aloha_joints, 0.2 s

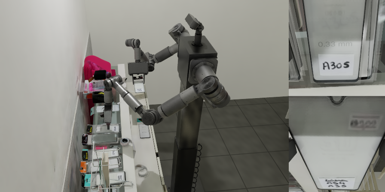R joints 141 -74 -102 -105 64 135 140, 353 -227 307, 0 34 -94, -100 1 0, 74. L joints -140 -97 137 -72 -30 109 -47, 582 181 262, 5 -1 -100, -5 -100 0, 80. Camera 495 1559 1407, -9 -82 -56, -99 10 0
[-2.449, -1.696, 2.384, -1.260, -0.529, 1.907, -0.827, 0.99, 2.457, -1.296, -1.784, -1.827, 1.110, 2.356, 2.444, 0.92]

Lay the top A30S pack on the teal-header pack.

[-2.449, -1.696, 2.384, -1.260, -0.529, 1.907, -0.827, 1.00, 2.455, -1.292, -1.783, -1.833, 1.111, 2.354, 2.441, 0.84]
